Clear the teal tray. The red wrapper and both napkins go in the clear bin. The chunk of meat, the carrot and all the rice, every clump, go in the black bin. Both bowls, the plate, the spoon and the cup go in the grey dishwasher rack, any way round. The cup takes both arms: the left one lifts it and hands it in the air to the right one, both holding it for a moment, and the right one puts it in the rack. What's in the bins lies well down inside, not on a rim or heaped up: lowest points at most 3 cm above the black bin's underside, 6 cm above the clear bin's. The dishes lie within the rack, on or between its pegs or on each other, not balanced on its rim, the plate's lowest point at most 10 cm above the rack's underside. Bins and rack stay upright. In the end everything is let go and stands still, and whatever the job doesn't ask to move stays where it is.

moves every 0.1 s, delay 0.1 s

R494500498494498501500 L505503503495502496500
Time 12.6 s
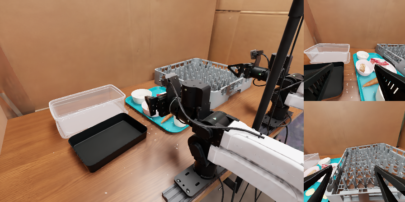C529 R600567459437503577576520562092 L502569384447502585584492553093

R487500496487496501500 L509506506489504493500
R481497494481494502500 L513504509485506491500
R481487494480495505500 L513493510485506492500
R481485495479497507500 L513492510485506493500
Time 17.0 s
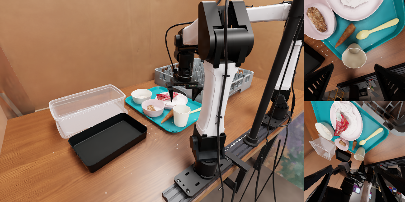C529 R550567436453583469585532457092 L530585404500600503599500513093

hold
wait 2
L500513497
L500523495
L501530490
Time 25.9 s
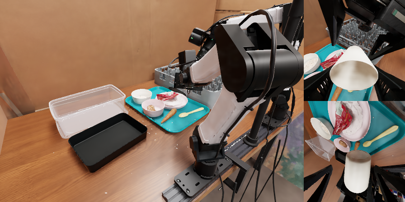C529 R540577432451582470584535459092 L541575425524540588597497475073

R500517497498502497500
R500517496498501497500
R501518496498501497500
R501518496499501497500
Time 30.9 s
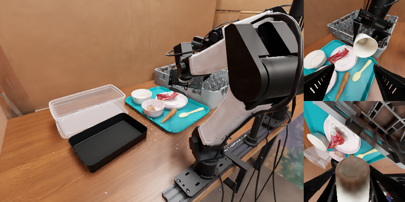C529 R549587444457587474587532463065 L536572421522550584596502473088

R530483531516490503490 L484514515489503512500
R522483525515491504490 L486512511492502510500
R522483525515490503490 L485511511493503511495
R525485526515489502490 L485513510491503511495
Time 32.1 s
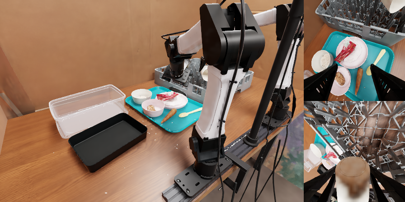C529 R573585471464593494593536494065 L527578433515576563590516459075

R531491532514488496490 L485515510488507510500
R524493525511490497490 L487514508491506508500
R524497524510489495490 L487514508492506508493
R526500526508488494490 L487514507490507508493
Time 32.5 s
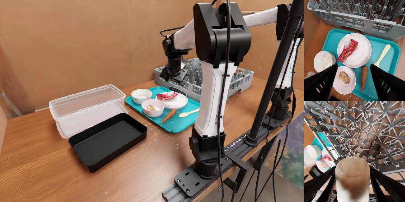C529 R582582480467594502594533506065 L525580436513583555585519452073

R530501532509488493490 L486516510488508509500
R524501525508490495490 L488515507490506508500
R524500523507489494490 L488515508491507507500
R526499526506489493490 L488515507489508507500
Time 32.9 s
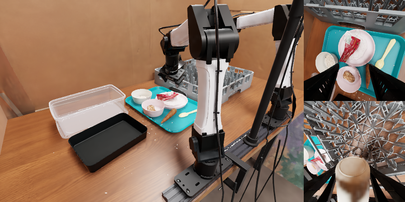C529 R590582489472596506595527516065 L522582439511588546581519444069

R530499532507489493490 L487516510488509508500
R524501524506491494490 L489516507490507506500
R524501523506490493490 L489516507490508506500
R526499525505489493490 L489516508489509506500
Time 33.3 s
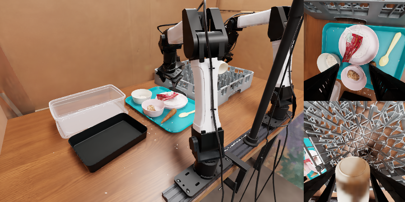C529 R598582498477597510595520524065 L519583442509593536575517437069

R531499532506489492490 L487518511488510506500
R526501524505491494490 L490518507490508505500
R525501523505490493490 L489518507490509505500
R526500525505489492490 L488517507489510505500
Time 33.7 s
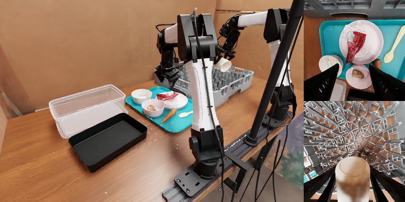C529 R607582507483598513594512533065 L517585446507596526569514429069

R531499531506488491490 L487519511487511506500
R526501522504490492490 L489519507490508505500
R526502521503489492490 L490519506491508504500
R524500521503489491490 L491516504491508504500
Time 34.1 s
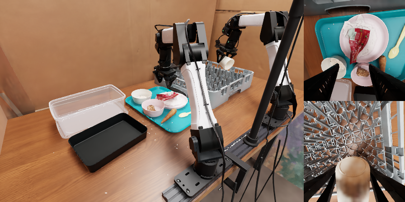C529 R615581516488598516591504541065 L514587450505598517563510423069

R525501524503489491490 L492516506491507503500
R523502520502490492490 L493518504491506503500
R518502514502492494490 L494518502493505502500
R515501511501493494490 L496516499495504502500
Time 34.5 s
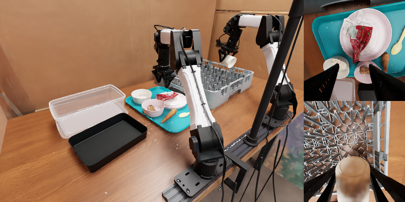C529 R622581523494598518587496550065 L512588453503599511558507419069

R513501509501494495490 L497514497495503501500
R512502510501494495490 L498513496495502501500
R512503508500495495490 L499513497495502500500
R512503507500496496490 L499515496495501500500
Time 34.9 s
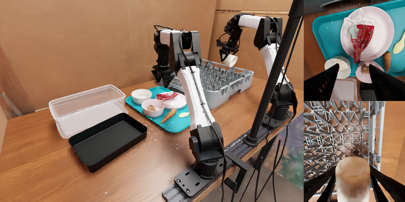C529 R625581526497598519583492555065 L511588453502599510556507418069

R511503507500496496490 L499513497496501500500
R511502506500496496490 L500508497
R510502506500497497490 L500504498
R508503503499498498490 L500503498
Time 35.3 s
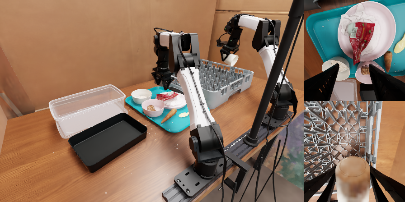C529 R627580529500598520581488558065 L511591453502600507556505417069

R506503501 L500503498
R505503500 L501502499
R504503500 L501502499
R504503500
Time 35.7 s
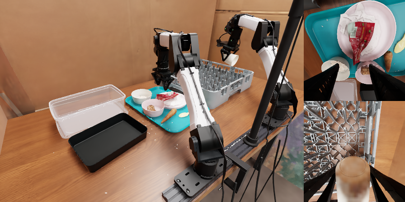C529 R628580529500598520580488558065 L511591452502600507555505417069

R504503500
R503502500
hold
hold
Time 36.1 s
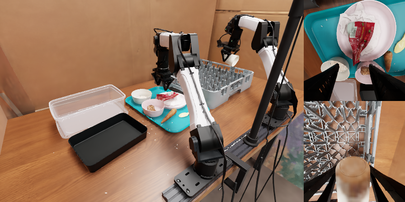C529 R629581529501598519580488559065 L511592452502600507555504417069

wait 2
R503515499496499499490 L503512499498501500500
R506528497492499499490 L506523498497503499500
R507531496491499498490 L506524498497503499500
R505530496494500499490 L506525499497504500500
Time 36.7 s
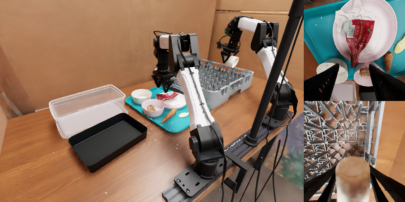C529 R630585529501599516580489560065 L511596451502600503555502417069

R502524497497500499490 L507522501498504500500
R501519496 L508522502499504500500
R500506496 L507520502499504500500
R500504497 L505516501
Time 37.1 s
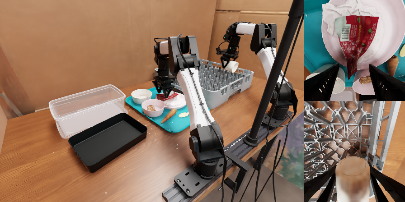C529 R631593528502599511580492560065 L512603451503600500553499415069

R501504498 L503513502
R500505498 L503511502
R500504498 L503509502
R501504498 L503509502
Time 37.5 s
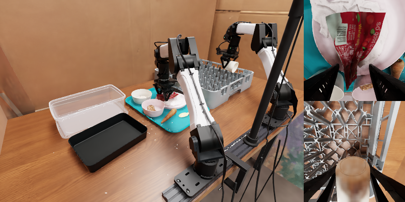C529 R631593528502599512580491560065 L513607451503600500552498415069

R500504498 L503509503
R500504498 L503510502
R500503499 L503508502
R500503500 L503504502
